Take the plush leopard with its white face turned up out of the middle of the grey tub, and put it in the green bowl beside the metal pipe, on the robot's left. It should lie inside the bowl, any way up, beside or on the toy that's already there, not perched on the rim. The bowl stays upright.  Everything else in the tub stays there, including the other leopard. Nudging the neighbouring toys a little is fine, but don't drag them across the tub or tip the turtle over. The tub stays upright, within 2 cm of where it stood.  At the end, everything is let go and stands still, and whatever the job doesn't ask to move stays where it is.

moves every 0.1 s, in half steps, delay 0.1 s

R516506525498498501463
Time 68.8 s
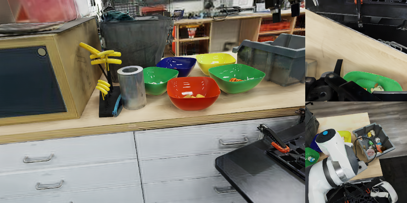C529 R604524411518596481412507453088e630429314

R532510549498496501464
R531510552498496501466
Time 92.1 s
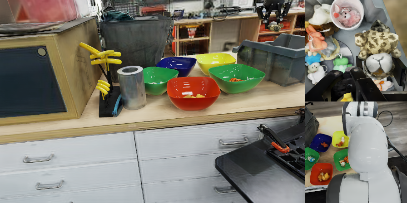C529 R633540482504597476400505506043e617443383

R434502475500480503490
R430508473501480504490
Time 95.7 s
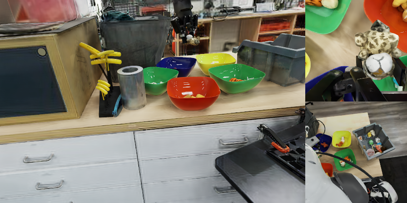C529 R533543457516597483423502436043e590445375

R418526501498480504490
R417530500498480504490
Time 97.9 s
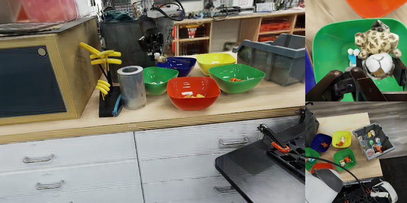C529 R499557451518597487437501423043e573462381

R488510504
R490508503
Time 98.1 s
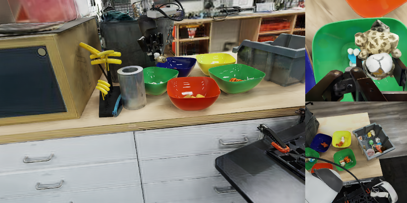C529 R499558451518598487437501423043e573463381

R492506503
R497504502
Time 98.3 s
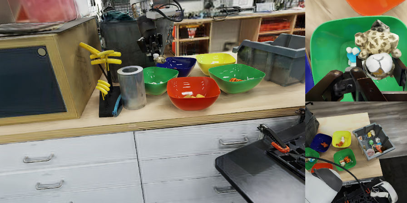C529 R498558451517598487437501422043e572463382

hold
hold
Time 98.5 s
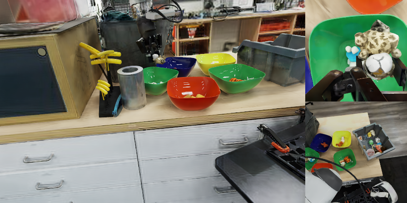C529 R497559451517598486437500422043e572464382

hold
hold
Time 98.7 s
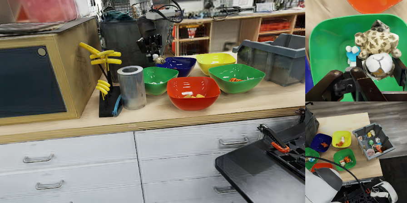C529 R498559452517598486437500423043e572464383

hold
hold
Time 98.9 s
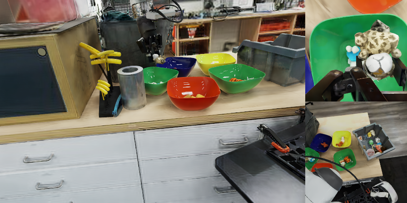C529 R497559452517598486437500423043e572464383

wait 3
R489520506
R477542512
R464568522
R453586528
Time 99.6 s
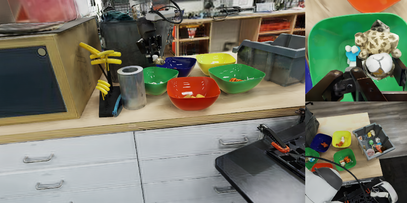C529 R497561452517598486437499423043e572466383

R455578526
R458580524
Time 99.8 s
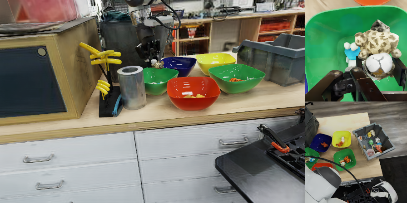C529 R495566453517597485437499422043e569471385

R462576523
R467566520
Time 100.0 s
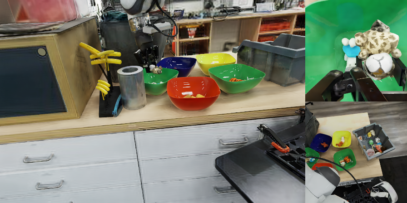C529 R493572454517597485437499422043e567477387

R473560518
R478552514
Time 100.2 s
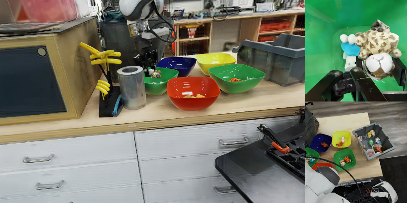C529 R491577455517597484437499422043e566481388

R481544512
R483538510
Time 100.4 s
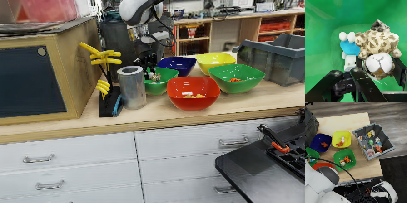C529 R491581456517597484437499423043e565485388

R484528509
R484524509
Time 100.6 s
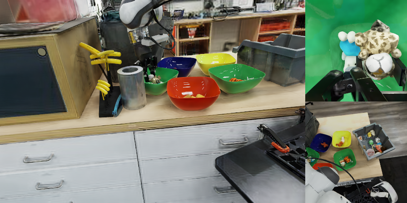C529 R491583456518597484437498423043e565487389

R484522509506500501490
R483524510506500501490
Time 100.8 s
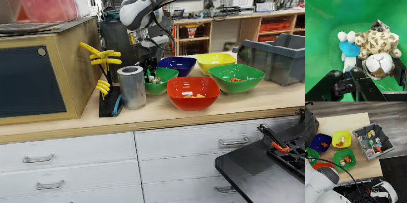C529 R491585456518597483437498423043e564488389

R484526509506500501490
R484528509506500501490
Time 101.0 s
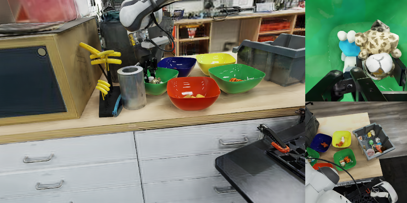C529 R491586456518597483437499423043e564489389

R486524508506500501490
R486518508507500502490
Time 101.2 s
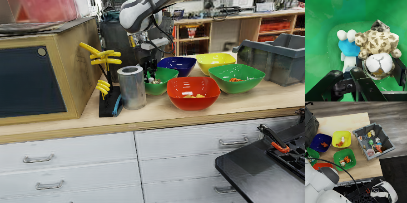C529 R490587456518597483437499423043e564490389

R486514508507500502490
R488514507507498502490
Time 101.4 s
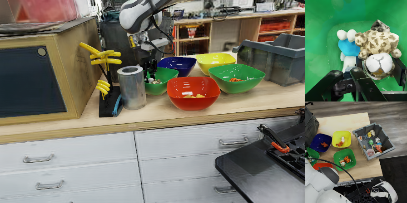C529 R490587456518597483436499423043e564490389

R488514507507498502490
R488514507507498502490
R490514507
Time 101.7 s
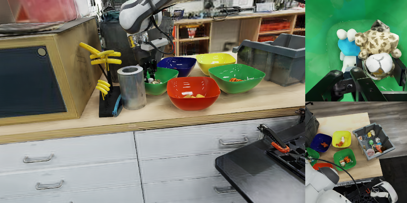C529 R490587456518597484437499423043e564490389

R495512506
R499512506
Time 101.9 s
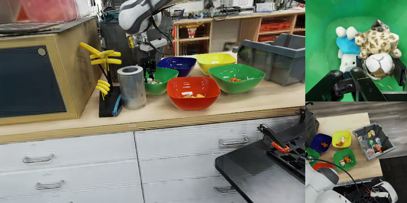C529 R489588456517597485437500422043e563490389

R502510506
R504510505
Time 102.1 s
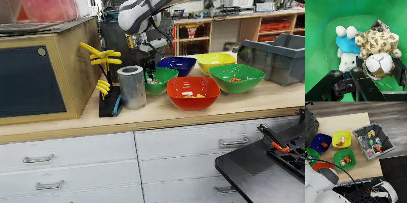C529 R488588456517597486437500422043e563490388

R504510505500502500517
R504508505500502500517
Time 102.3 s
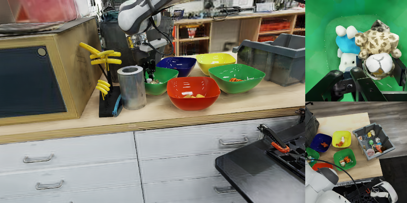C529 R488588456517598486437500422043e563490388

R504508505500500500517
R505504504500500500512
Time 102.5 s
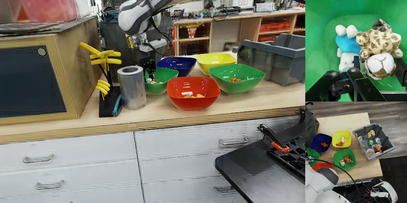C529 R488589457517598486437500422053e563491388

R503490500
R500476500
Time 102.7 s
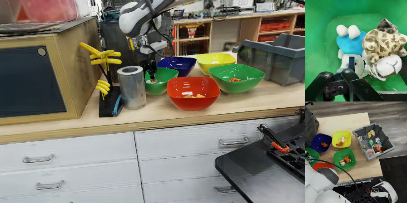C529 R489590457517598487437501423060e563491389

R499450498
R500426497
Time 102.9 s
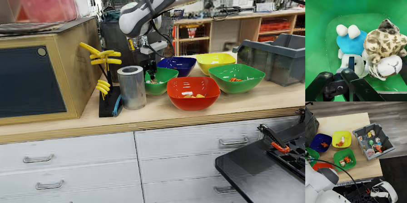C529 R489590457517598487437501423060e563491389

R508388497
R518360494
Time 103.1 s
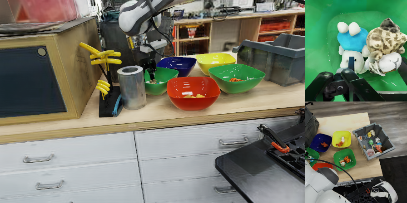C529 R488587458516598488437501423060e563490388

R530342490495500496500
R540338487494500495500
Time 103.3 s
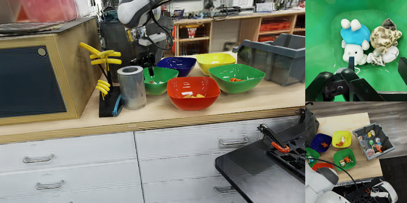C529 R487579459515598489437501423060e564487388

R538380484492500496500
R533426480492498496500
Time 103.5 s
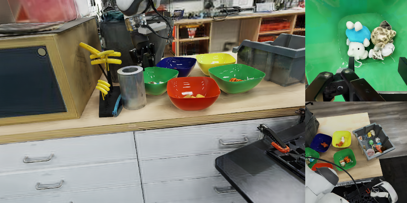C529 R488568460516598490436502423060e565482387

R528464477490498497500
R524484475490498497500
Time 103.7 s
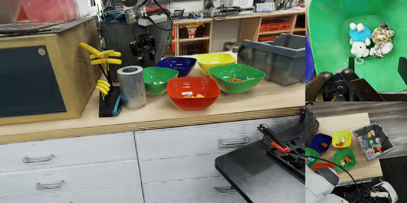C529 R489563460516598490436502423060e566480387

R522486476490498497500
R522482479490498497500
